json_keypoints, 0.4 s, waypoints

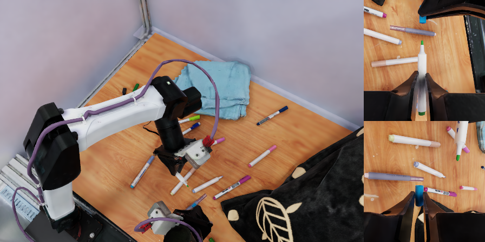R 211 5 85, 57 52 -64, 79 -11 61, 11. L 265 101 129, -42 -61 -67, -91 24 34, 12. Camera 148 2 772, 36 24 -90, 54 -84 -1
{"right": {"points": [143.0, -57.1, 161.5, 198.9, 6.9, 75.4, 223.3, 3.5, 94.2]}, "left": {"points": [315.1, 174.6, 209.4, 250.3, 104.8, 134.7, 279.0, 97.0, 123.7]}}

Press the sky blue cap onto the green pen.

{"right": {"points": [150.3, -43.3, 181.6, 216.6, 25.6, 108.4, 231.4, 22.3, 121.5]}, "left": {"points": [314.9, 174.7, 208.9, 255.6, 103.3, 132.1, 273.7, 98.6, 125.1]}}
